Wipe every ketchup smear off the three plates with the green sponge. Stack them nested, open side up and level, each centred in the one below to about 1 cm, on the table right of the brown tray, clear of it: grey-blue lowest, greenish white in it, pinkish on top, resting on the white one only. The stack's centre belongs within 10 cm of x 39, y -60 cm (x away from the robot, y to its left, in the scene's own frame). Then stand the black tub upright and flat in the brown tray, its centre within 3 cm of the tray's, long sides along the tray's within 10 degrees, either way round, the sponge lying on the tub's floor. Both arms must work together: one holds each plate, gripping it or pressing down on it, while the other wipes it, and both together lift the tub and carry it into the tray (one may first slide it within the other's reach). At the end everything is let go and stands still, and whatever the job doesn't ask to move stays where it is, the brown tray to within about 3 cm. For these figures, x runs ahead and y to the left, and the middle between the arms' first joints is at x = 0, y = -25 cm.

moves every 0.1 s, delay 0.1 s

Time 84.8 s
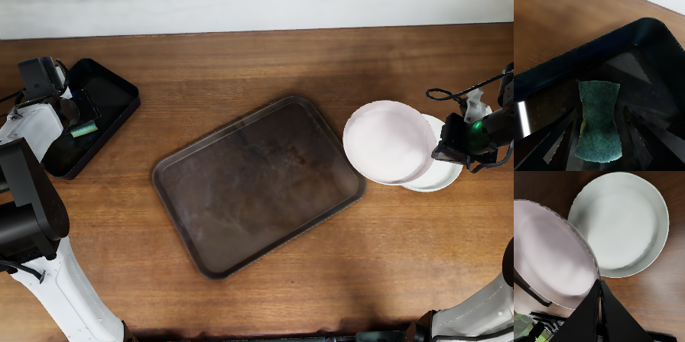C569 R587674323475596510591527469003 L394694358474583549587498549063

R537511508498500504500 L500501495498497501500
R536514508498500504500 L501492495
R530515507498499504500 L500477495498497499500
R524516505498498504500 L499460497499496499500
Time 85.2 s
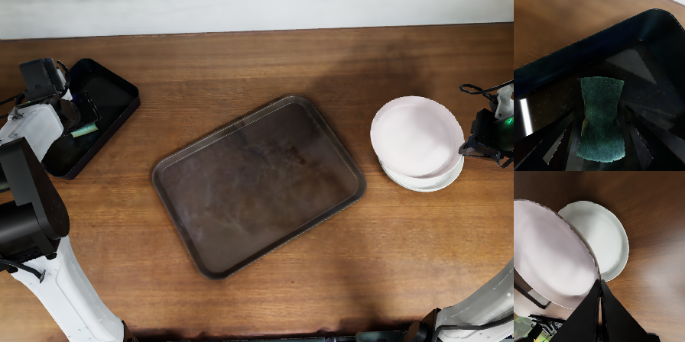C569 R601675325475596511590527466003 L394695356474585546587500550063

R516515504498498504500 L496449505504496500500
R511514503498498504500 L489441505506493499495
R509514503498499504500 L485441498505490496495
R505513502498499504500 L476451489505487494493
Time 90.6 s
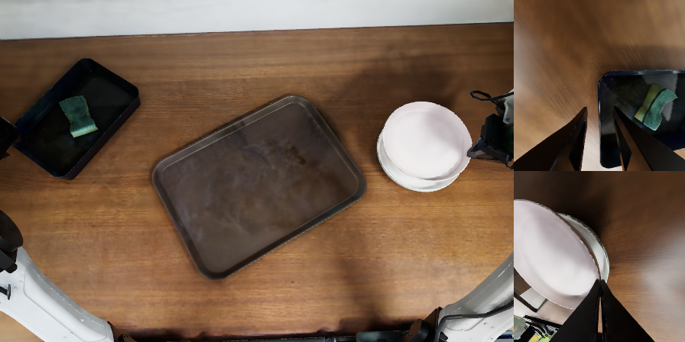C569 R609685327473596510590529468003 L368685333489595529556481581035

R494522493496501505500 L504518499
R494520494496501505500 L505516499
R495518494496501504500 L506516499
R495518494496501505500 L507516497
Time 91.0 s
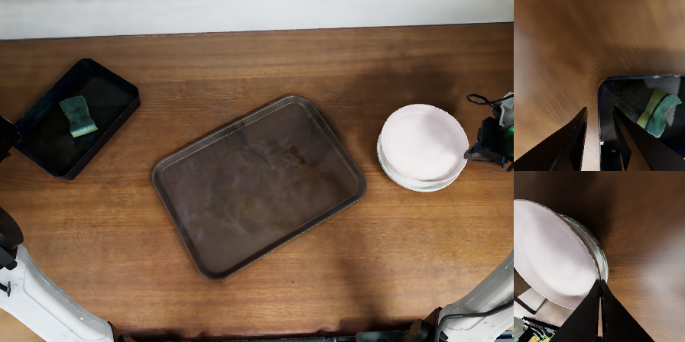C569 R609687327473596510590529468003 L367687334488595530555481581035

R495516494496501504500 L508518497498500498500
R495515494497501504500 L508518497
R495514494497501504500 L509517497497500498500
R494514494497501504500 L509515496497500498500
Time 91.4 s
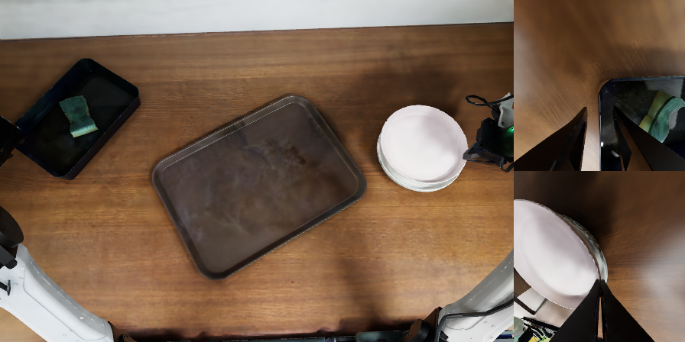C569 R608688327473596509590529468003 L367690334488595530555481581035

R495513495497501504500 L508512497
R495512494497500504500 L508510497
R495512495497501504500 L508510497
R495512495497501504500 L507510497
R495512495497501504500 L507510497
R495512495497501504500 L508510497
R495512495497501504500 L508510497
R495511495497500504500 L507510497
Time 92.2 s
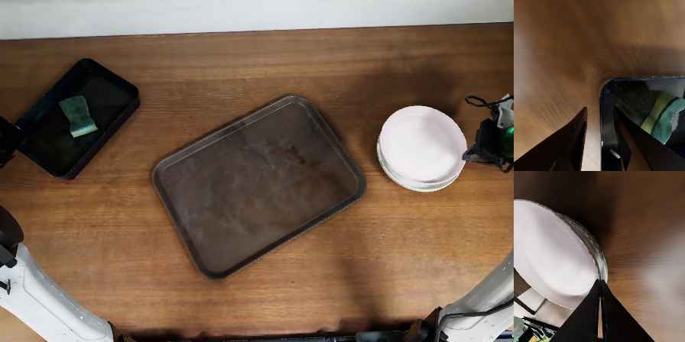C569 R608689327472595509590530468003 L367691334488595530554481582035

R496509495497500503500 L507510496
R498506496 L507510497
R499504497 L508510497
R499504497 L508510497
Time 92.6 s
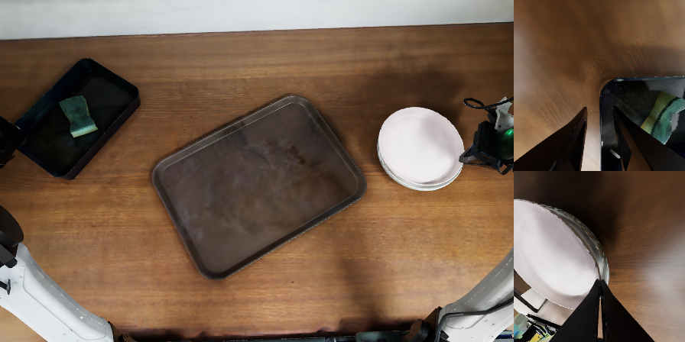C569 R607690327469595509589532467003 L367691334489595530554481582035

R499504497 L507510497
R499504497 L507510497
R499504497 L508510497
R499504497 L508509497
R499504497 L508510497
R499504497 L507509497
R499504497 L507509496
R500504497 L507509497
R500503497 L508510497
R500503497 L508509497
R500503497 L507510497
R500503498 L507509497
R500503498499500499514 L510512497
R500503498499500499511 L512516496498502499500
R500502497498500499506 L512515495498502499481
R501502497 L511511496497502499481
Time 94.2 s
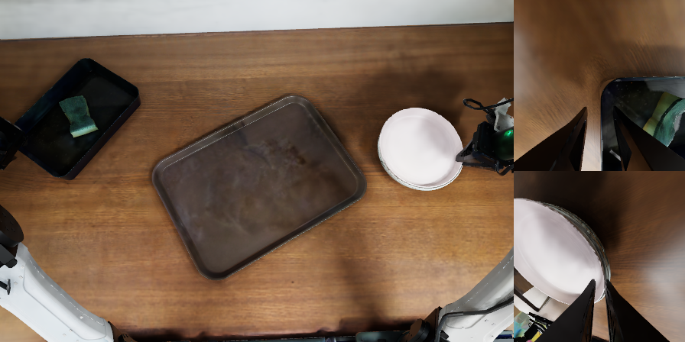C569 R607691327468594509588533467014 L367693334489595530554481582030

R501502497 L509506498498502499491
R501502498 L508505499
R502502497 L509505499
R502502498 L509505499
R503497497 L508504499498502499484
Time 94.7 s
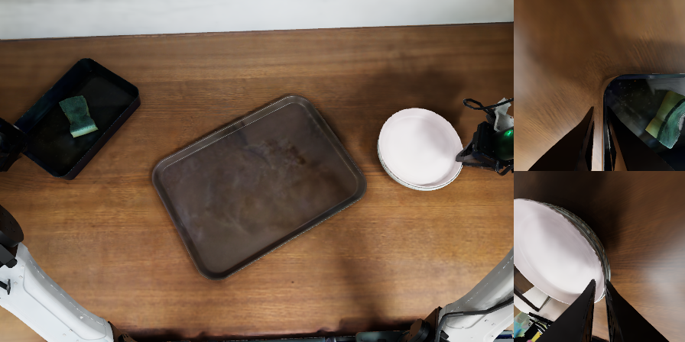C569 R607691327468594509588533467014 L368693333489595529554481582017

R505491497 L507503499498502499484
R509482497 L505502499
R513473499 L504501500
R514469505504499496519 L506499501498503501500
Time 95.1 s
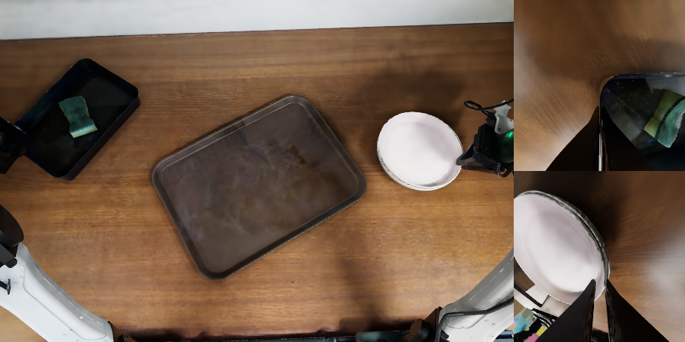C569 R607689324466594505588533465014 L368693334490595530554480582003

R510469507506498496519 L509497502497505502498
R501466508507496496509 L516494503496509503498
R494461510509495496500 L523491507495514504498
R483462514512494495500 L532490511496520504498
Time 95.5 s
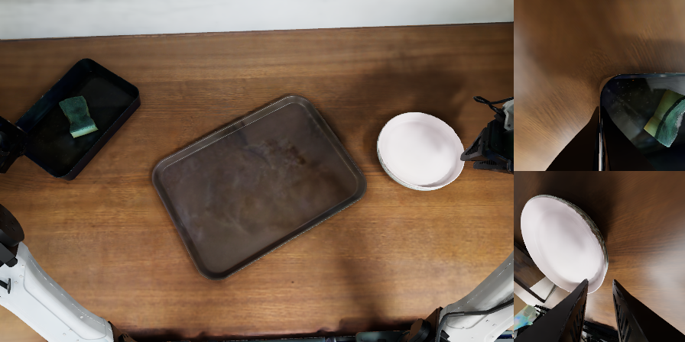C569 R608685323466594504588533465032 L369693334491595528555481581004

R473464517514494495500 L537488514497524505498
R460472516513493497500 L539491514499526504498
R454480513511494498500 L540492512500527503498
R455485511509496499500 L538495508501526502498
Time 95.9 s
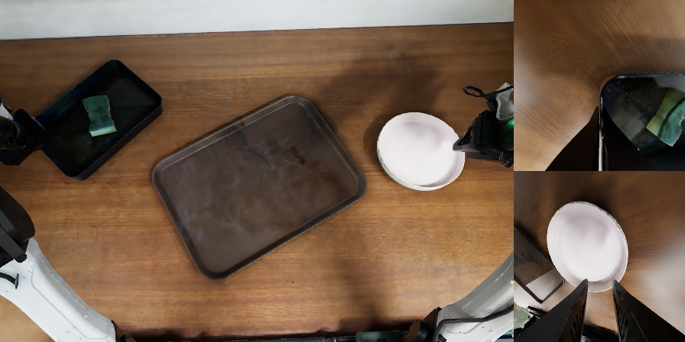C569 R600679327468594511591533476032 L379693338495596528569483571004

R455485510509497499500 L536497506502524501497
R456483511509497499500 L531499504502520500497
R456483511509497500500 L526500502502516500498
R456483511509498500500 L521500500501512500498
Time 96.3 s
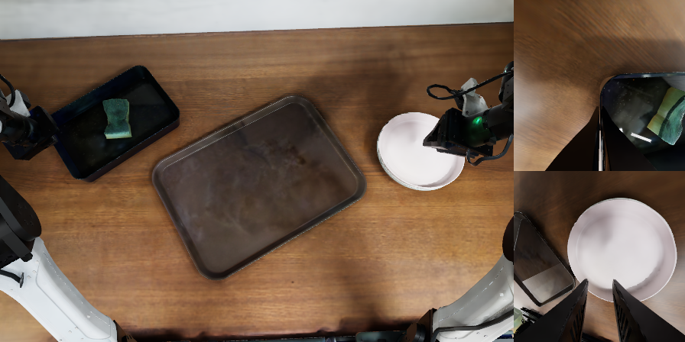C569 R585679330468594516593534484032 L385693340500595530579482558004

R456484510509498500500 L519500498500510500498
R456484510509498500500 L517500497499508500498
R456483510509498500500 L517500497499508500498
R457484510509498500500 L516500497499507500498
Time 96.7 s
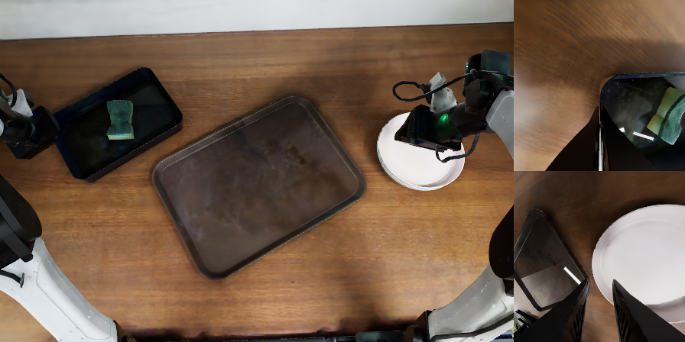C569 R571679334468592521593535492032 L386693341502595531581481555004

R457484510509498500500 L516500497499507500498
R457484510509498500500 L516500497499507500498
R458484509509498499500 L516500497499507500498
R459484509509499499500 L516500497499506500498
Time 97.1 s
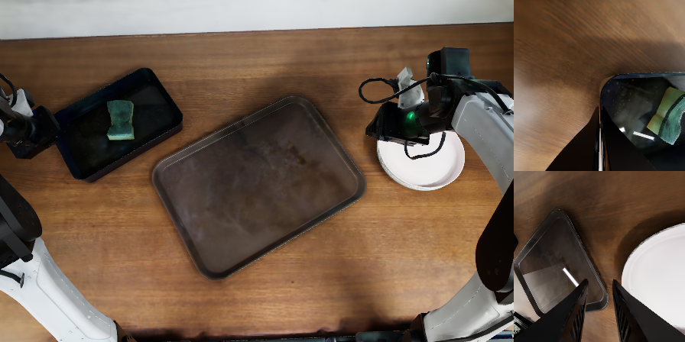C569 R556679337465590525593536500032 L386693341502595531582481554004

R460484509509499499500 L516500497499506500498
R461485510509499499500 L515500497499506500498
R461485510509499498500 L516500497499506500498
R461486510509499498500 L516500497499506500498
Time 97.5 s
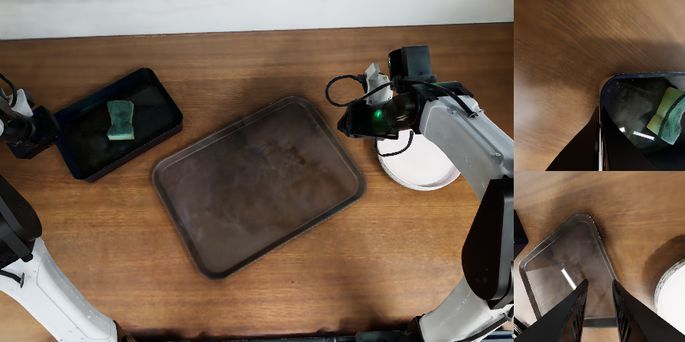C569 R542678340463588530593536508032 L386693341502595531582481554004

R461487510509499498500 L516500497499506500498
R461489511509499498500 L516500497499506500498
R461491512508499498500 L516500497498506500498
R461493514508499498500 L513500497499506500498
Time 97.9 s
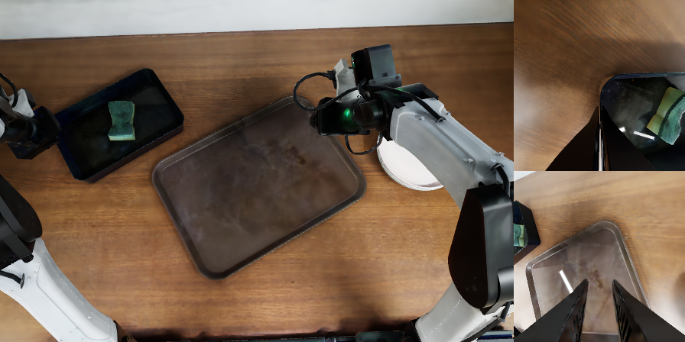C569 R528676342462585535592535517032 L387693341502595531582481553004

R460492517509499499500 L509500498499504500498
R459488519510499499500 L505500496
R458486519510499499500 L504500497
R458486519510499499500 L504500497
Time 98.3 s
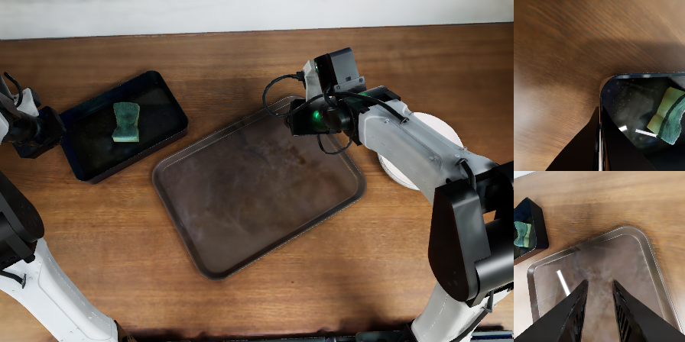C569 R515678344461584537592533524032 L389693341503595531584481551004

R458486519511499500500 L504500497
R458486519511499500500 L504500497
R457486519510499500500 L504500497
R457486519510499500500 L504500497
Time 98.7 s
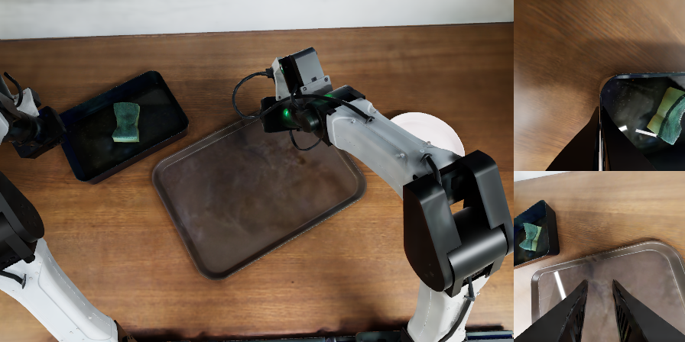C569 R501678348459581541590530531032 L389693341503595531584481551004

R456485519511499500500 L503500498
R456485518511499500500 L502500499
R456485518511498500500
R456485518511498500500
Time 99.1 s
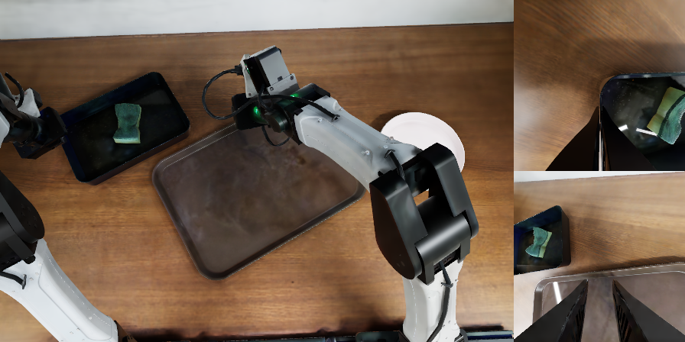C569 R487678351457579544588527538032 L390693341503595531585481550004

R456485518511498500500
R455485517511498500500
R457485516511498500500
R470486512509499500500
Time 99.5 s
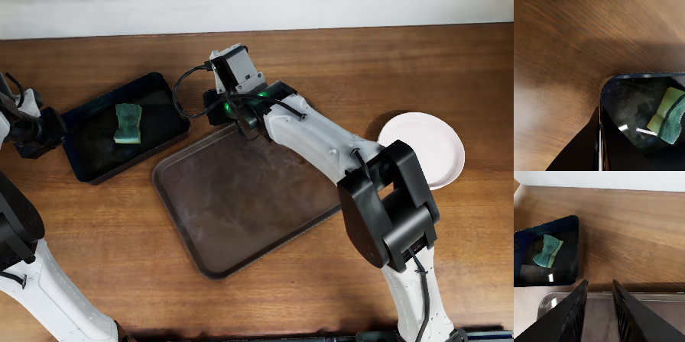C569 R473677355454575548586525544032 L390693341504595531585481550004

R475488510508500500500
R478488510507500500500
R477488510507499499500
R480489507506499499500
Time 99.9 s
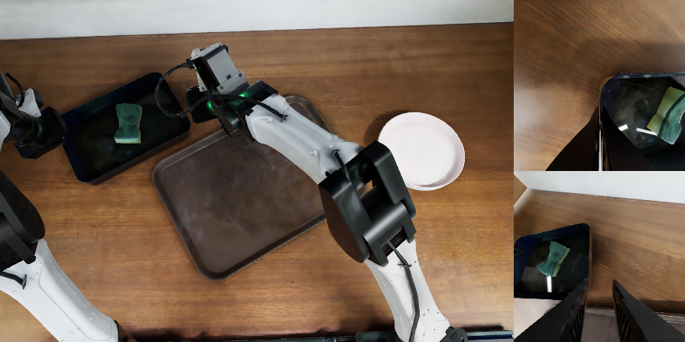C569 R465677357453573550585523546032 L390693341504595531585481549004

R483490506506500499500
R486491506506500500500
R487492506505501500500
R487493506505501500500
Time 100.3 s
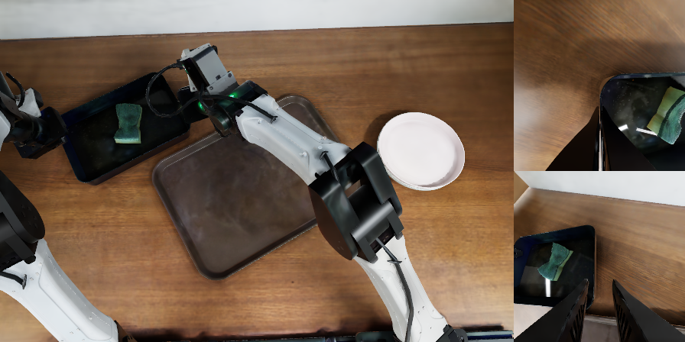C569 R461679358453572551585522548032 L390693341504595531585481549004

R487491505505501500500
R488491504505501500500
R488491504505501500500
R490490504504501500500
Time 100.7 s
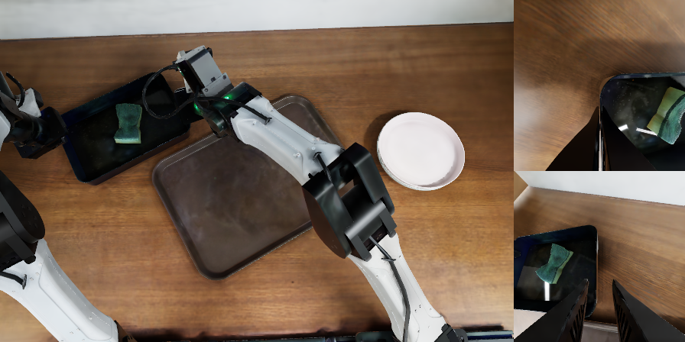C569 R459680359453572551585521549032 L390693341504595531585481549004

R492490504504501500500
R494488504504501500500
R494487504504501501500
R494487504504501501500
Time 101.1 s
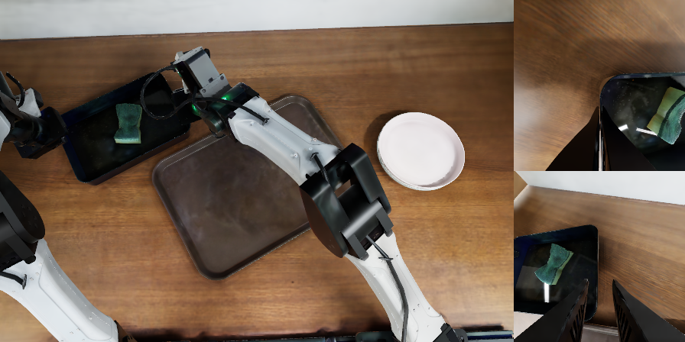C569 R458681359453572551585521549032 L390693341504595531585481549004

R494488503504501501500
R494488503504501500500
R494488503504501500500
R494488503504501501500
R494488503504501501500
R495488503504501500500
R495488503504501500500
R494488503504501501500
R494488503504501500500
R494488503504501500500
R494488503504501501500
R494488503504501501500
R494489503504501500500
R494489503504501500500
R495488503504501501500
R494488503504501501500
R494488503504501500500
R494488503504501500500
R494488503504501501500
R494488503504501501500
R493493503504500500500
R491498504504500500500
R489505504504499501500
R487508504504499501500
R486508503504498501500
R486507502503498500500
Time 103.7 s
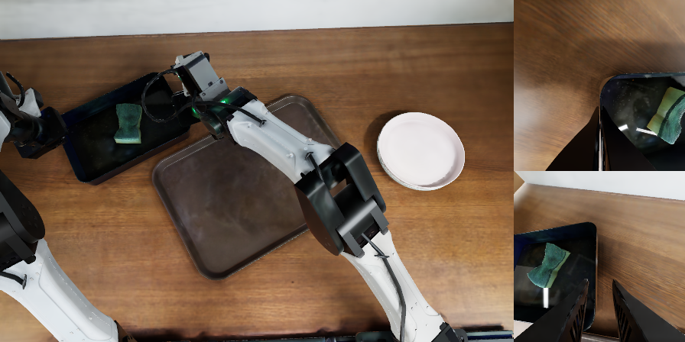C569 R457685360453572552585521549032 L390693341504595531585481549004

R486501502504498501500
R486496502504498502500
R487493502504499502500
R488494502504499502500
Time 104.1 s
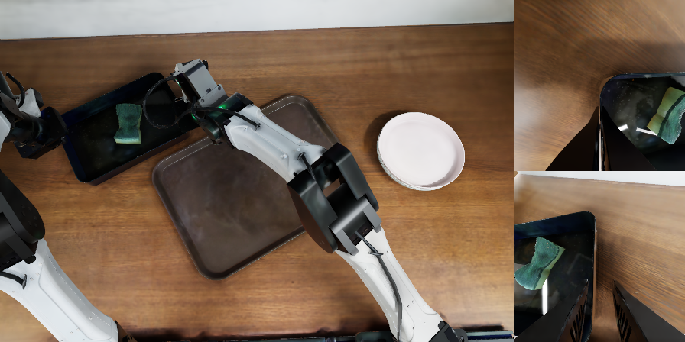C569 R456691360453572551585520549032 L390693341504595531585481549004

R488494502504499502500
R488494501504499502500
R488495501504499502500
R489496500504499501500
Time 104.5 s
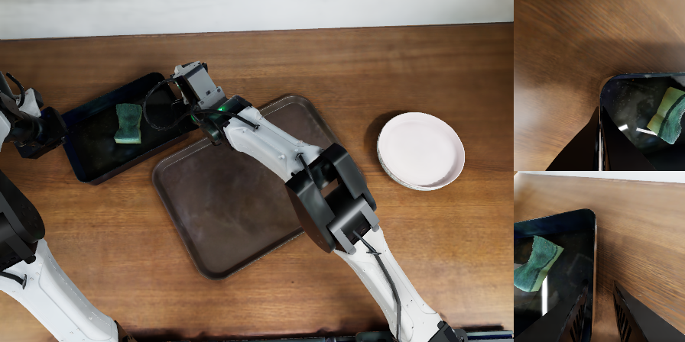C569 R456692360453572551584520550032 L390693341504595531585481549004

R491496500503499501500
R492495500
R492494500503499501500
R492494500503499501500
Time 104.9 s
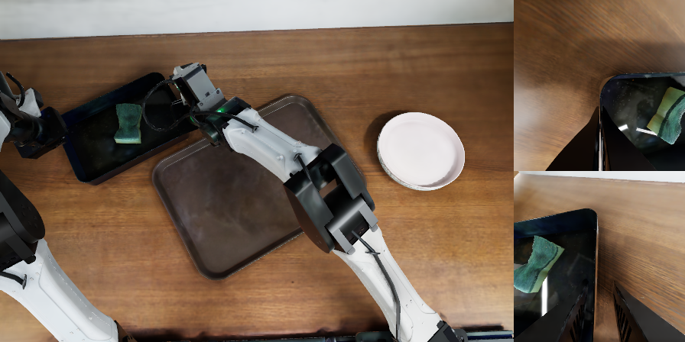C569 R455693360452571551584520550032 L390693341504595531585481549004

R492494500
R493494500
R493494500
R493494500
R493494500
R493494500
R493494500
R493494500
R493495500
R494495500
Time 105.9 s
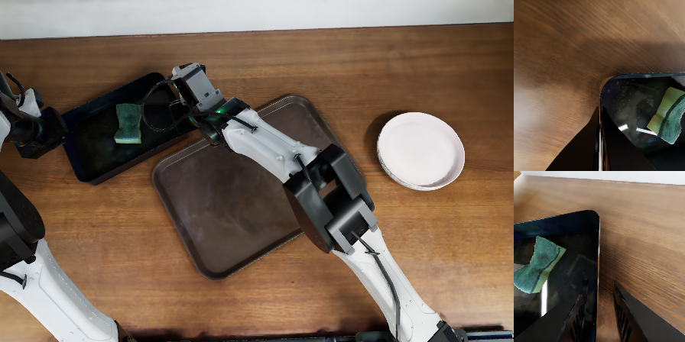C569 R454692360452571551584520551032 L390693341504595531585481549004

R497495502
R498493504
R499493504
R499493504
R499493504
R499494504
R499493504
R499493504
R499493504
R499493504
R499494504
R499495503
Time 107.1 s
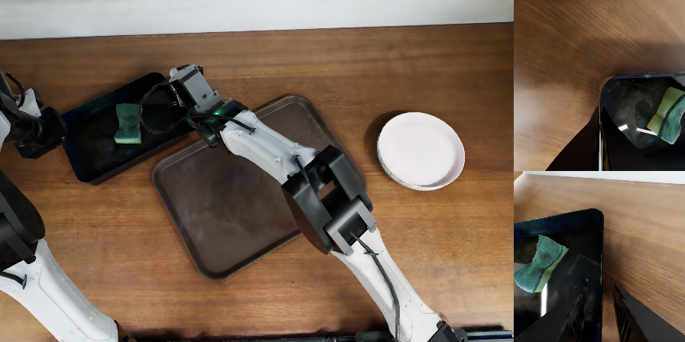C569 R453692359451570551583520552033 L390693341504595531585481549004

R500497502
R500497502
R500497502
R501498502500500500484 L500500499
R502499502500500500484 L500501499
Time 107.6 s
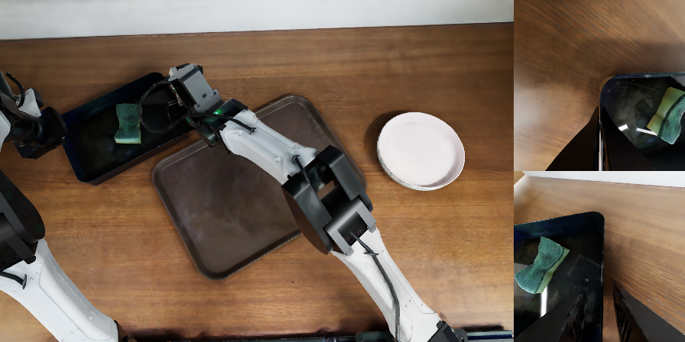C569 R453692360451570552583520552029 L390693341504595531585481549004

R502500502500500500476
R502501501499500500483 L501501498
R502501501 L501502498
L501502498
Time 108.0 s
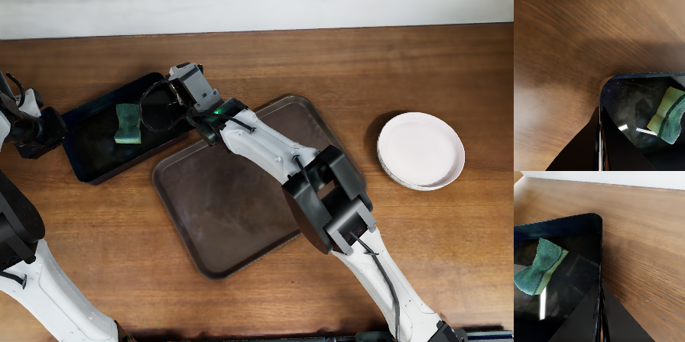C569 R453692360452570553584519551003 L390693341504595531585481550004

R501496500 L500497498
R501492500 L500493498
R501482501 L500483499
R501473501 L499473501
R503463501 L500463503
R505454501503500502498 L502454506505502502498
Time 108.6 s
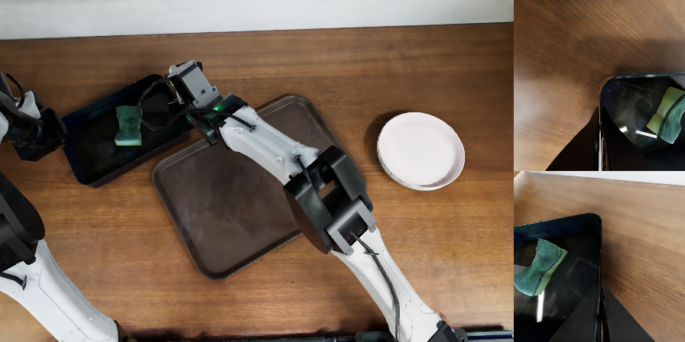C569 R453691359452573549583520551003 L391692337505597525583483553004

R514450499504500503498 L511452507507503502498
R523445498505501503498 L518451508509503502498
R532452493505501502498 L530457506510504502498
R538462489505500501498 L537469500508503501498
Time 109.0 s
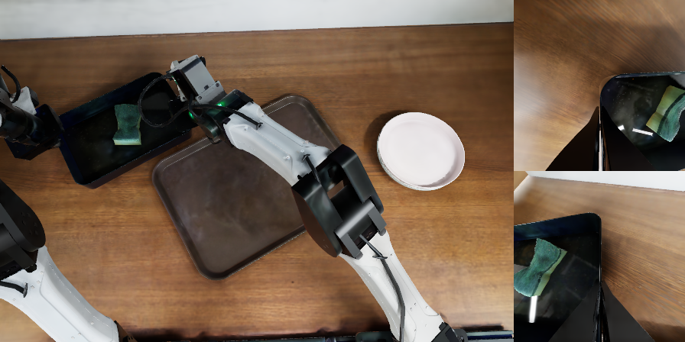C569 R456684357451572549583521551003 L394684335503597524583484553004

R542474485503500501498 L541481496506503500498
R543480483 L542487494505503500498
R543482483 L542489493505503500498
R542481483503500501498 L542488494506503500498
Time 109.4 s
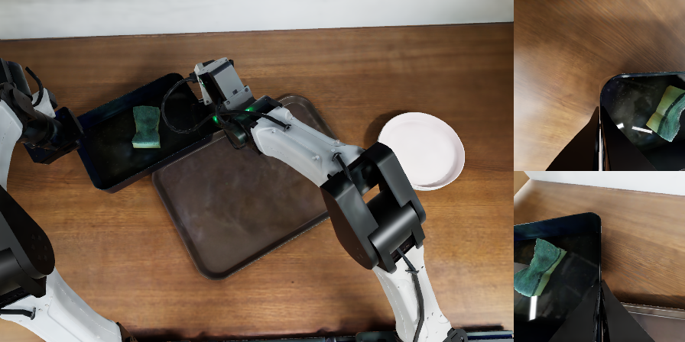C569 R469682352451572549583522551003 L407681331503597525584484552004

R542480483504500501498 L541487495506503500498
R542481483504500501498 L542488494506503500498
R542482483503500500498 L542489494506503500498
R542483482503500500498 L541490493505503500498
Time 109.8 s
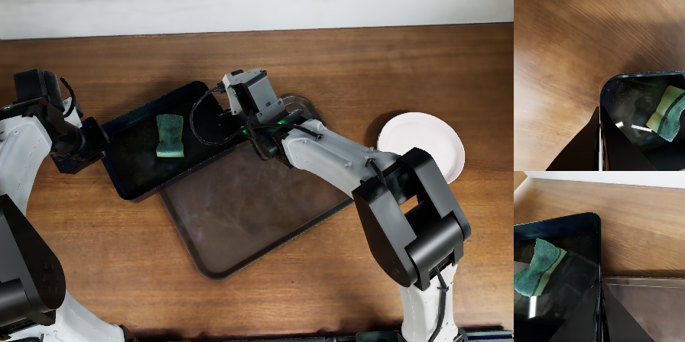C569 R482681347452572550584522550003 L420681326503597526584484551004

R541484483504500501498 L541490494505503500498
R541484483504500501498 L541491494505503500498
R541485483504499501498 L541492493505502499498
R541486482504499500498 L541493492505502499498
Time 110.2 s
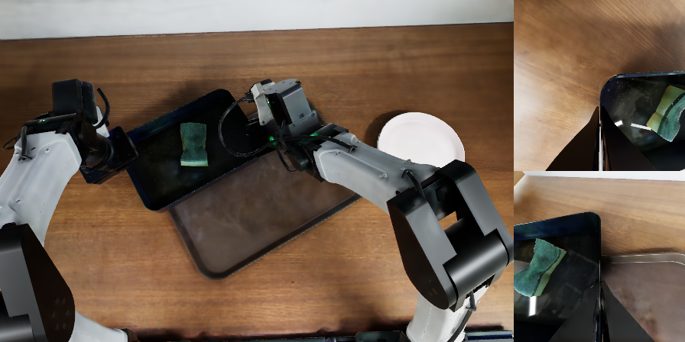C569 R496681341452572550584522549003 L433680321502597526585484550004

R541487482504499501498 L541493492505502499498
R541487482504499501498 L541493493505502500498
R541488482503499501498 L541493493505502500498
R540489482503499501498 L540494493504502500498
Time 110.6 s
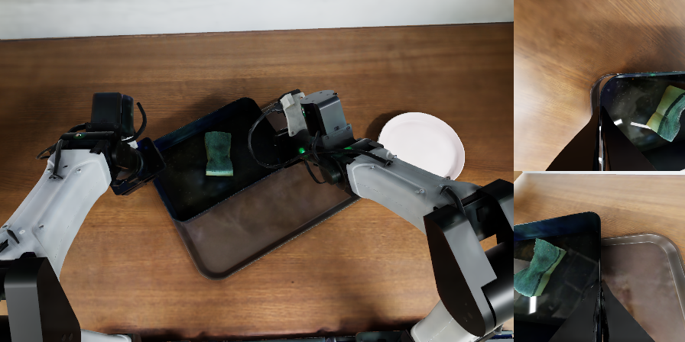C569 R509681336452572551585522549003 L446680315503596527585484550004

R536491483504499501498 L537497493504502500498
R534495483504499501498 L534500494504502500498
R529500485504499501498 L529505495504502499498
R526504487504499501498 L526509496503502499498
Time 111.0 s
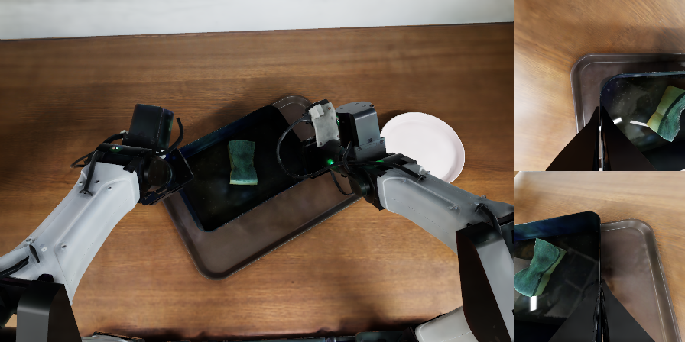C569 R522683330453572551585522548003 L459682311503596528586484549004

R520507489503499500498 L521512498503502499498
R517508490503498500498 L517513499503501499498
R512505493 L512510501
R509507493 L509511502
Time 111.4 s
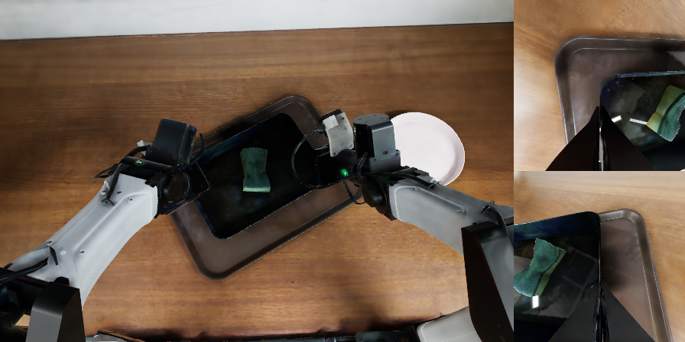C569 R527686329453571553585521549003 L464686309503596529586483549004

R507508494 L507512503
R506510493 L506513502
R505510492 L505512502
R504510493 L504512502
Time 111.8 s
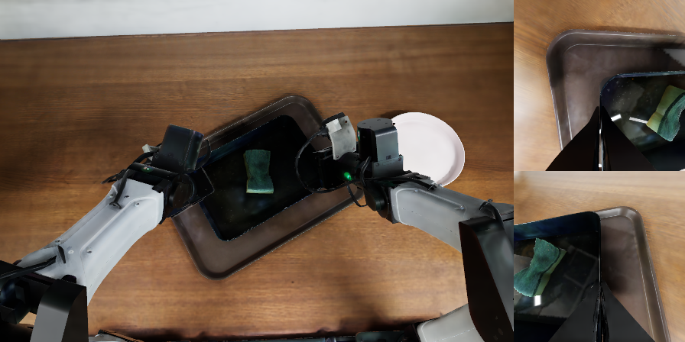C569 R528689329452570554585520549003 L465688309502595531586482548004

R503509494 L504512503
R503510494 L503513503
R503509493 L503512503
R503508493 L503511503
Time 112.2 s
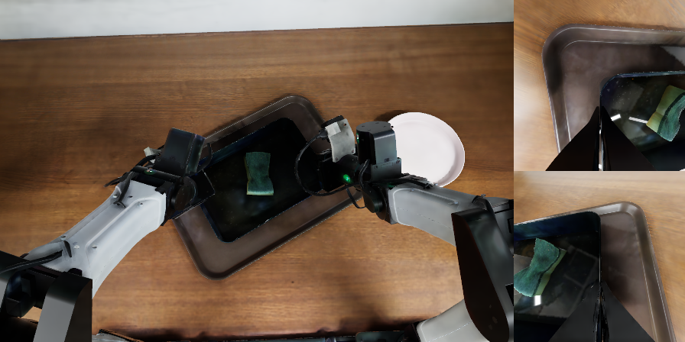C569 R528691329452569554585520549003 L465690309502595531586482549004

R503507493 L503509503
R503507492 L503509502
R503507491 L502508502
R503507491 L502508502499503500498
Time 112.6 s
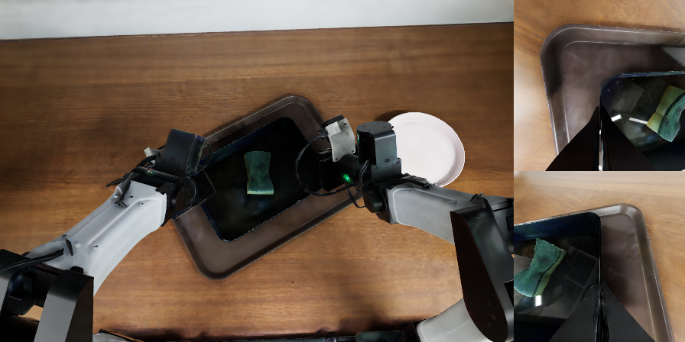C569 R528691329452569554584520550003 L465691309502595532585481549004

R503507491 L502508502
R503507491 L503508502499503500498
R503507491 L503508502498503500498
R503507491 L503508502498503499498
R503507492 L503508502499503499498
R502506492 L502508502
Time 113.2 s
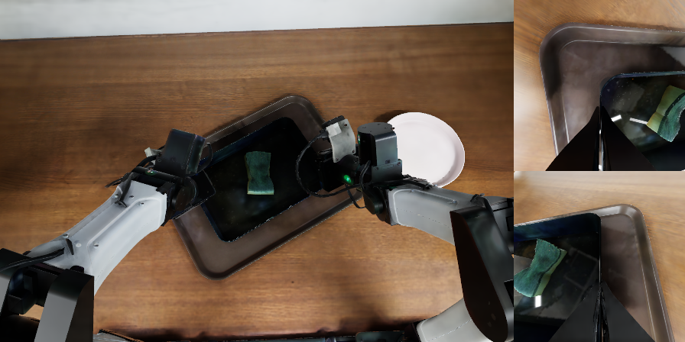C569 R529691329451568555584520550003 L466691309503595531585481549004

R502507492497500499498 L502508502
R502506492497500499498 L502507502
R502506492497500500498 L502507502
R502506492 L502507502
R502506492497500500498 L502507502
R502506492497500499498 L502507502
R502506492497500499498 L501507502
R501506492497500500498 L500505501
